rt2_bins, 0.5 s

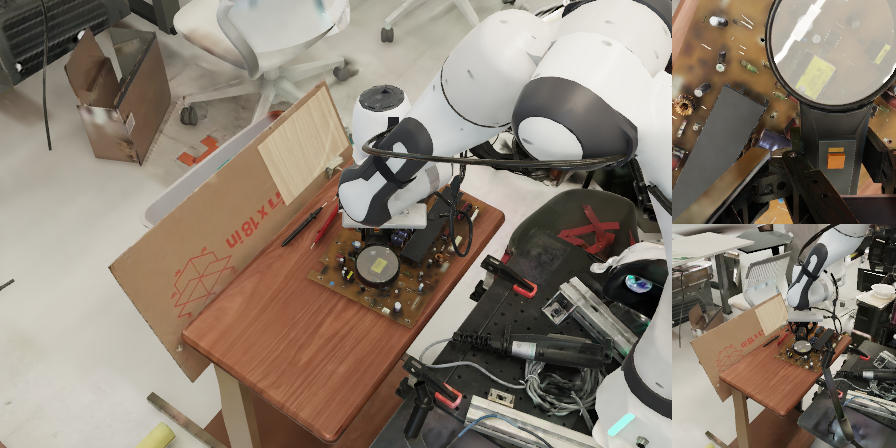R 529 22 76, 0 -3 -100, 72 69 -2, 44. Camera -7 684 1165, 43 -45 -78, -72 -70 0

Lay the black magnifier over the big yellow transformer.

0 119 107 128 129 128 75 246
